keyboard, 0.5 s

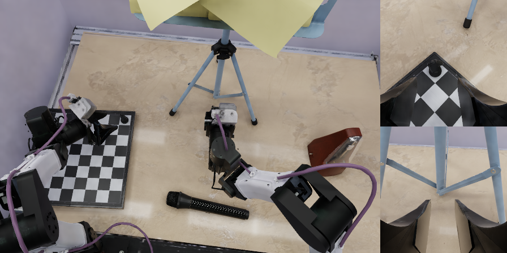R 88 791 408, 6 2 100, 100 -1 -5, 32. L -243 820 385, 71 28 65, 68 -2 -73, 52. Camera 918, 0 91 41, 100 0 0

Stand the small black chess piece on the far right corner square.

esc
